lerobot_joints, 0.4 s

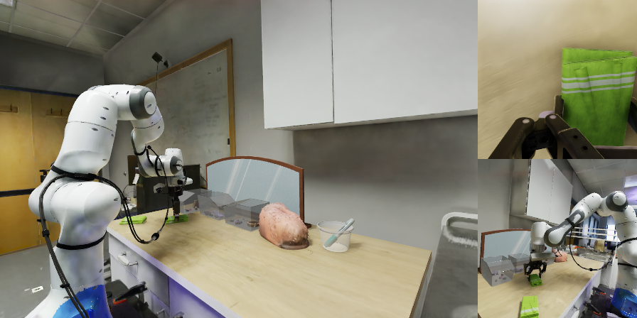R joints 20 17 14 -121 -7 136 65, 478 321 19, 0 -1 -100, 45 90 -1, 64. Camera -133 -703 352, 72 69 -4, 69 -72 -3
{"j1.pos": 20.2, "j2.pos": 16.6, "j3.pos": 14.2, "j4.pos": -120.7, "j5.pos": -7.4, "j6.pos": 135.9, "j7.pos": 65.3, "grip.pos": 73}

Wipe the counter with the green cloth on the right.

{"j1.pos": 15.6, "j2.pos": 4.8, "j3.pos": 13.4, "j4.pos": -137.1, "j5.pos": -1.7, "j6.pos": 142.2, "j7.pos": 55.4, "grip.pos": 61}
